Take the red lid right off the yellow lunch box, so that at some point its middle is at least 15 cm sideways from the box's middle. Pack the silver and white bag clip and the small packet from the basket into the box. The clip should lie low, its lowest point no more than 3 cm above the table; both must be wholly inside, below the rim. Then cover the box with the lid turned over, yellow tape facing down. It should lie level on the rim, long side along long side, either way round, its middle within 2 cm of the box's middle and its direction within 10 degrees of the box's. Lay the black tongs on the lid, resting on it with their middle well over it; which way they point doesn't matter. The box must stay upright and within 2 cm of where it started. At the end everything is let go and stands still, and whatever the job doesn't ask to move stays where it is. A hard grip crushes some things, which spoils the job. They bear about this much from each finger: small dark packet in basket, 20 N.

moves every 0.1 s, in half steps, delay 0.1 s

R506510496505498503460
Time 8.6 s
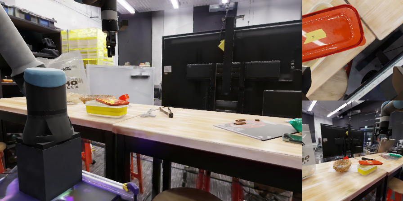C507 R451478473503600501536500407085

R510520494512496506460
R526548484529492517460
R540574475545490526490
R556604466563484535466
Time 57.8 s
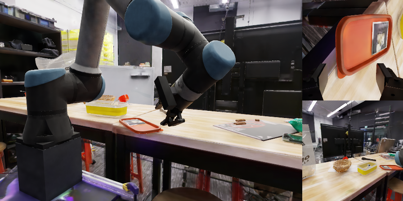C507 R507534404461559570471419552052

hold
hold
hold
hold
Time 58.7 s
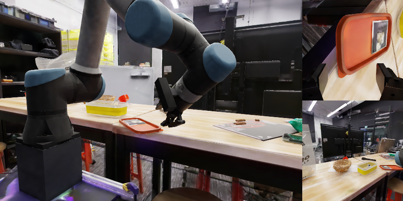C507 R508535405461558572472418551052

R490550524542496524490
R485572533559496535500
R483586541571496541500
R479586545571496541500
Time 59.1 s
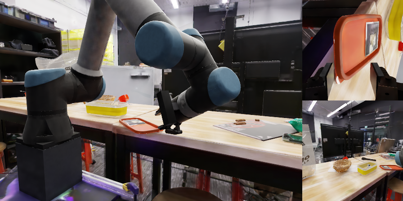C507 R506540407455542579479409537040

R477582549568496539500
R473564553554498530500
R471546557540498523500
R470530554526500515500
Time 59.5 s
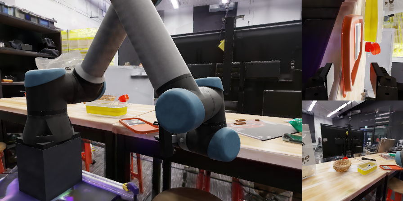C507 R504550413449511585494401510040

R471518552515500510500
R475510544508500506500
R480504535
R485502524
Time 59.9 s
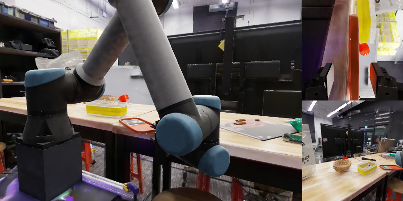C507 R501553419449502586499400502040

R490500515
R493500510
R496500507
R498500504
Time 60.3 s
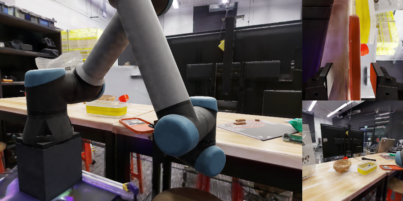C507 R499553421449501586500400501040

hold
hold
hold
hold
R501500498501500498460
